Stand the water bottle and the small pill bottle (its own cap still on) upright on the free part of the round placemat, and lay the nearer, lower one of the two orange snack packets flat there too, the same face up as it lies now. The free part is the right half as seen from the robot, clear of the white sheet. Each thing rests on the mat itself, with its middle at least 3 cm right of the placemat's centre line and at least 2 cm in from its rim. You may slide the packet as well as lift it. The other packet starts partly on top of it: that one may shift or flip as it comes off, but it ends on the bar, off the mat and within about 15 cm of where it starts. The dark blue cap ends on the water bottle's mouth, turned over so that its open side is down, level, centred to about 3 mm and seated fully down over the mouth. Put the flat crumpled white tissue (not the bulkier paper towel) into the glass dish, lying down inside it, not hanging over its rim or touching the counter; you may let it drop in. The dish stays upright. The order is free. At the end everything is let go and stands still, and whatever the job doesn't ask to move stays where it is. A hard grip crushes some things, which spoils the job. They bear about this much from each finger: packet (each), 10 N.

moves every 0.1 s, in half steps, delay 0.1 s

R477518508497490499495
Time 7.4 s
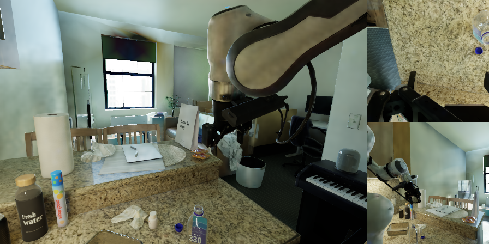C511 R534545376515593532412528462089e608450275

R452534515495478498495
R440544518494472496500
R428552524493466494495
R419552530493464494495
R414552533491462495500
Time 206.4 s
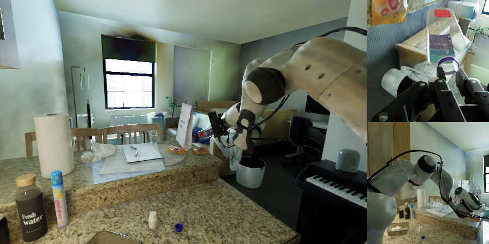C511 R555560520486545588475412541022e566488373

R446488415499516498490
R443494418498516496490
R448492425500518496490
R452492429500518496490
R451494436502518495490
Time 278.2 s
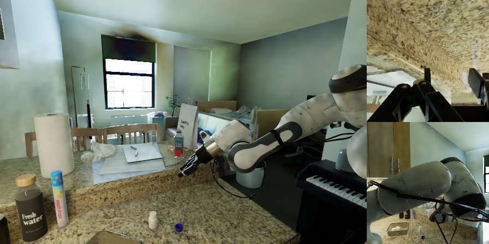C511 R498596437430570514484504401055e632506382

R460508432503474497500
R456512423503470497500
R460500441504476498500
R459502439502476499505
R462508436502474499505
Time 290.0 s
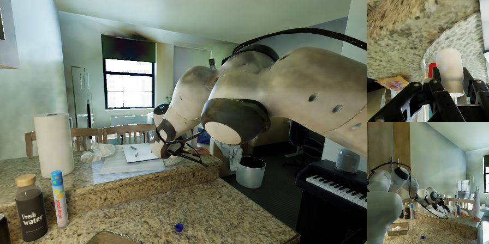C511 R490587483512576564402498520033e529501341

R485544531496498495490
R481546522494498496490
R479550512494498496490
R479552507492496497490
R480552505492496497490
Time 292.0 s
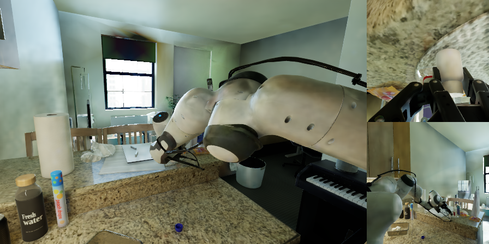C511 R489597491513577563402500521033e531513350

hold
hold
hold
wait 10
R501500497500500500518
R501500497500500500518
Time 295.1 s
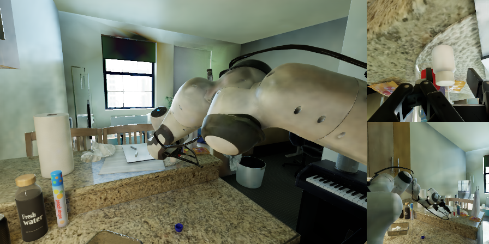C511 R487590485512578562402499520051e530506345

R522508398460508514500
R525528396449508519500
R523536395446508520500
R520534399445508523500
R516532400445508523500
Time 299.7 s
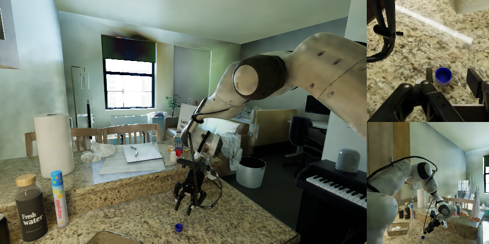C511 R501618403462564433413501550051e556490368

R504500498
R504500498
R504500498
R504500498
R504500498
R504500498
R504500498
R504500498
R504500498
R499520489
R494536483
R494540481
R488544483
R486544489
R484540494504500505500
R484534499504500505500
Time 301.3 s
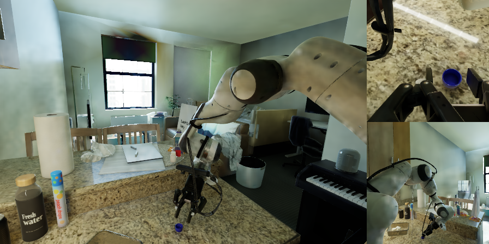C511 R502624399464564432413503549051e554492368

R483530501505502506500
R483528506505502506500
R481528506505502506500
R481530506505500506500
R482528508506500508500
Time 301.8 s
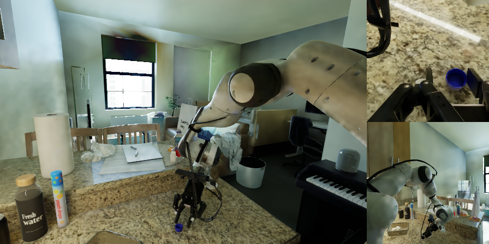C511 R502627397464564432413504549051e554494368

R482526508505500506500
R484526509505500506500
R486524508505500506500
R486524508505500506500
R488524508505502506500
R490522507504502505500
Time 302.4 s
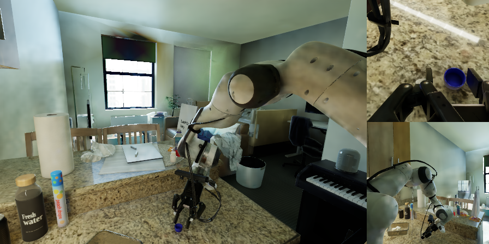C511 R500629397464564432413503549051e553495369

R492510506502502504460
R494496507502500504460
R498492505501500502460
R501494502500500500462
R503494501500500500471
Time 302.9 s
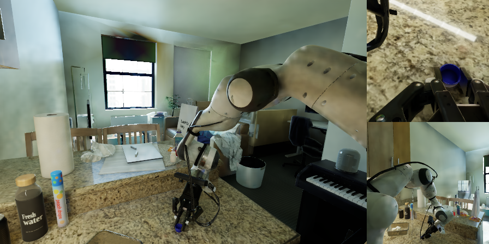C511 R499631398462564433413500549030e553497369

R503494501500500500471
R502494499500500500471
R500494500
R499494498
R500494500
R502494499
R502496499
R502496499
R502496499
R504496498
R503498497
R503498497
R505500496
R505500496
R503500497
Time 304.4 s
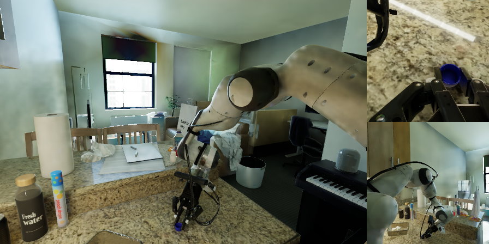C511 R499631399462564433413500549030e553497369

R503500497
hold
hold
hold
hold
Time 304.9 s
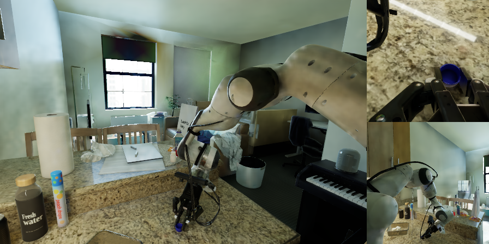C511 R499631398462564433413500549030e553496369

R500484504506502495490
R501470508514502492490
R503470516525502482490
R504476518534504474490
R504484518541506468490
R507490516543506465490
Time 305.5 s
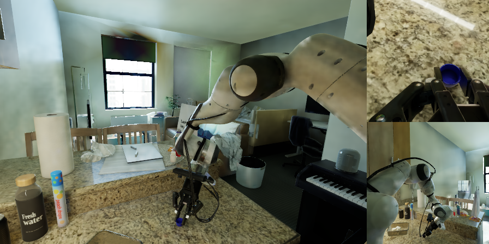C511 R500628402466574442413500550030e553490365

R510496517545506464490
R514498520545508464490
R515498524544508467490
R516498526544508467490
R517498527544508467490
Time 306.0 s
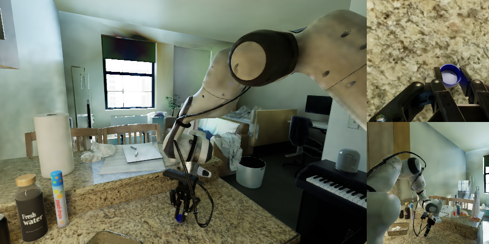C511 R500627406482593467415502553030e546481352

R516498530544508467490
R512496532546508466490
R510496533547508468490
R509498533547508468490
R508502538547508468490
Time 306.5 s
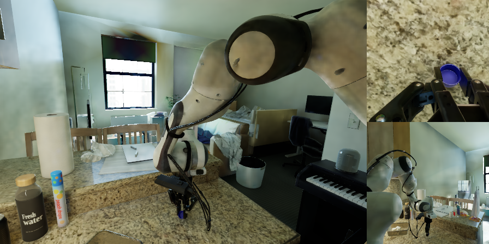C511 R502627410501600494417504556030e539480338

R508506542549508467490
R506508548551506468490
R503506549553506467490
R501504550553504467490
R496502550549504469490
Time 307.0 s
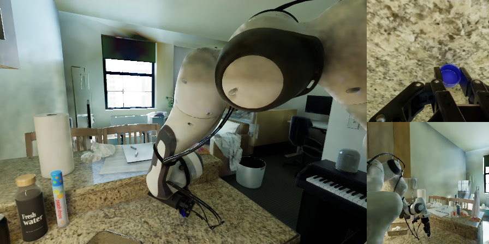C511 R506627413521596520421505561030e530487323

R489500553548502471490
R485500553544500476490
R483500549540500477490
R480500544533500481490
R478500539529500482490
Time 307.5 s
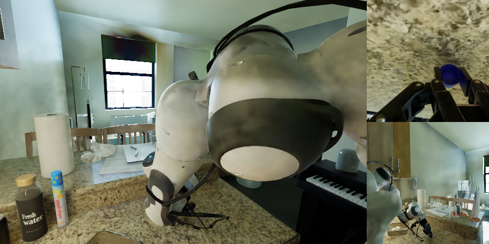C511 R508629418536584541423502563030e523501308

R475502531521500488490
R472504526516500491490
R472504520511500495490
R472500515507500497490
R473500512505500498490
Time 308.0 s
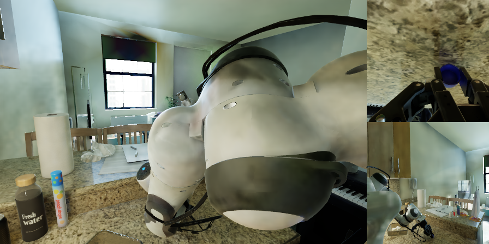C511 R509631421540578547423501564030e521510304

R474500510
R474500510
R474500510
R474500510
R476500509
R481500506
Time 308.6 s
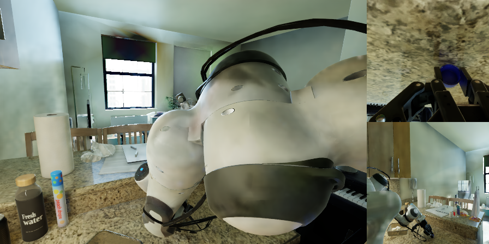C511 R507631422541577548423501564030e520511304

R488500503
R496500500
hold
hold
R500500496
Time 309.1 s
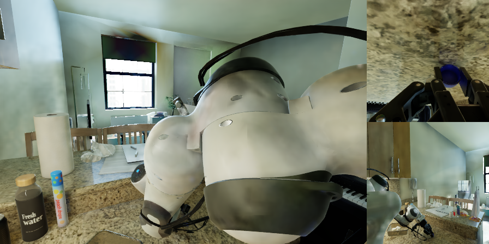C511 R505631423542576550423500564030e520513304

R500500496498500501514
R500500496498500501513
R500500496498500501513
R501500497498500501506
hold
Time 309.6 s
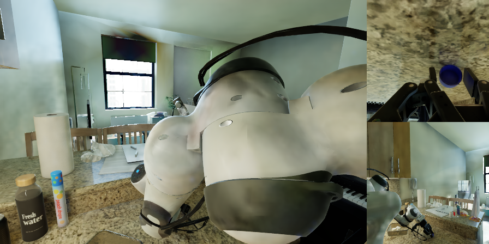C511 R505631422542576550423501564042e520513304

hold
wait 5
R502498499492500506500
R502498499484500514500
R501498497471498524500
R497496499462498533500
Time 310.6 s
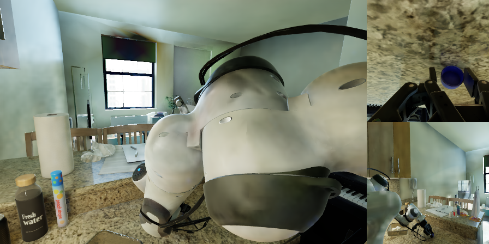C511 R506631422540579547424500564042e521511306

R496490500456498538500
R494486496453498541500
R491486495451498542500
R490484492454498543500
R490484492455496542500
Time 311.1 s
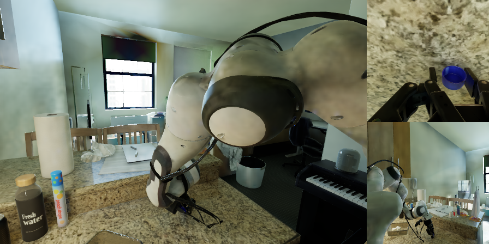C511 R506632423522595523424502565042e527496326

R491486491457496541500
R495488489458496539500
R498492490457498537500
R496494491457498537500
R494496496456498538500
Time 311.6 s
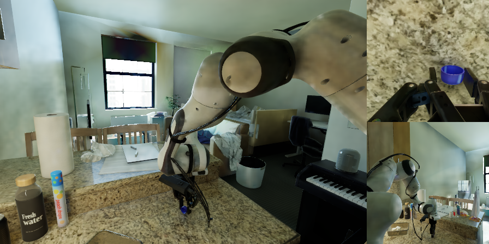C511 R506631422498600496424500564042e541485347

R495498498456498538500
R495502502457498537500
R495504502457498537500
R495510504458498534500
R495518504460500533500
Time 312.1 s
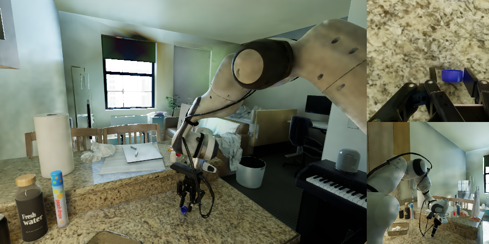C511 R505627421474592469423500564042e553484362

R496526506461500531500
R496530506462500528500
R497532508466500526500
R497532508471500522500
R499532507475500518500
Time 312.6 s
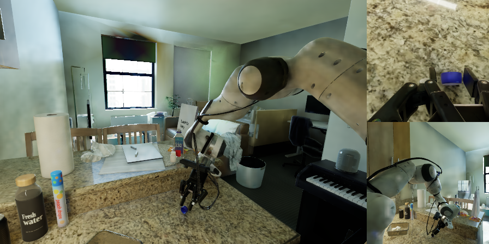C511 R505626421457575449423499564042e562492373

R498530505480500514500
R497528503483500510500
R499526503487500506500
R501526502492500501500
R503526501
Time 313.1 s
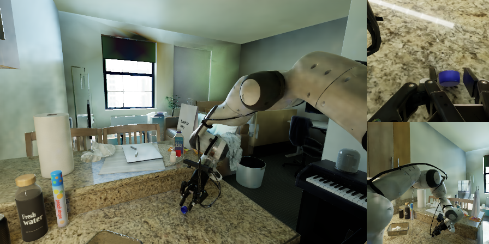C511 R505627422451565442423499564042e566499378

R504526498
R504524498
R506524499
R504518500
R503508503
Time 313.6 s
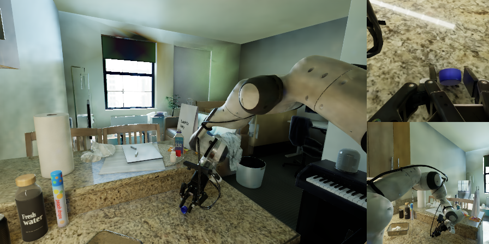C511 R505630421451564441423499563042e566502379

hold
R501496502
R500494500
R501496497
R503498497
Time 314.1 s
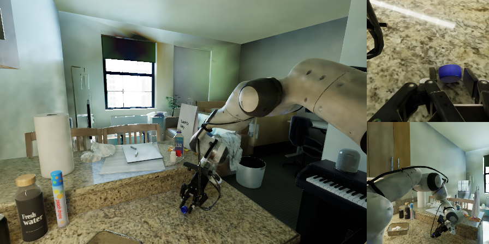C511 R505630422451564441423500564042e566504380

R503498497
R503498497
R503498497
R503498497
R503498497
R503498497
R503498497
R503498497
R503498497
R503498497
R503498497
hold
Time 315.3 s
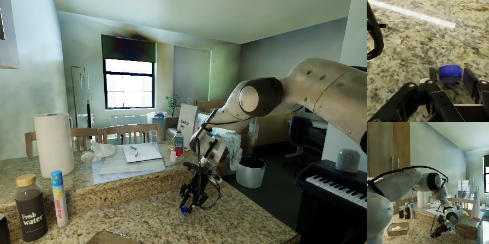C511 R505630422451564441423500564042e566503380

hold
hold
hold
hold
hold
R501502502500500500460
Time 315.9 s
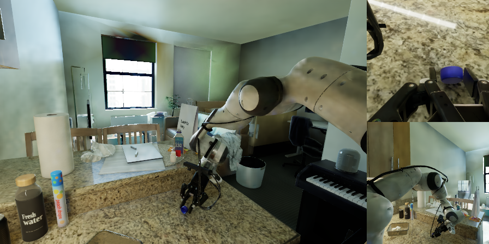C511 R505630421451564441423501564042e566503379

R501502502500500500460
R501502502500500500461
R499502503500500500471
R499502503500500500471
R499502503500500500471
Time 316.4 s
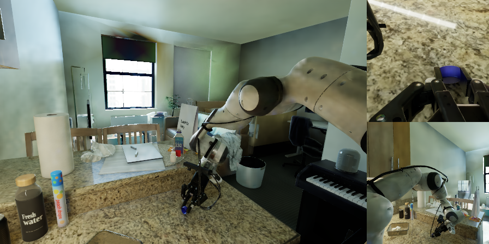C511 R505630421451564441423501564029e566502379

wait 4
R498474510504498500490
R498448519509494500490
R495420542523486496490
R491400561533478496490
R487394574540474495490
R485396579543472494490
R486406581545472493490
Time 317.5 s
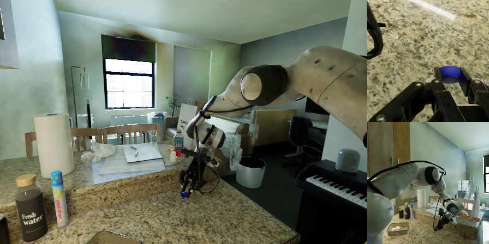C511 R504615431459574447417494555029e565494376

R489414582546470495490
R489418582546470495490
R490418584545468497490
R489418586545466497490
R490418588545466497490
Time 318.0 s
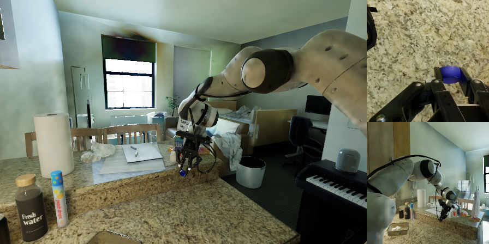C511 R502598447472589464408486537029e563486370

R489418591547466496490
R487420592546466495490
R485420593546464495490
R485422593544464495490
R484424595544464495490
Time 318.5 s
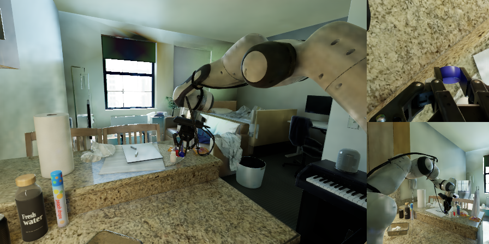C511 R500581464481597487403483516029e561483367

R485424597544464495490
R485426597543464494490
R484426600545464493490
R482430600545464493490
R480434601544464491490
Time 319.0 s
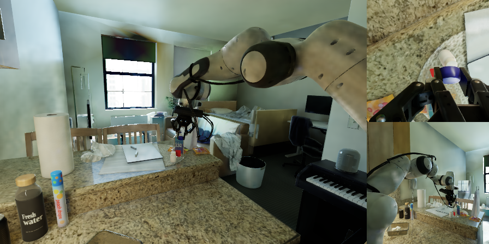C511 R499565481485598511401486494029e560482366

R481442599541464493490
R480448597538466492490
R481458590536470492490
R483466583532472494490
R484486567526476495490
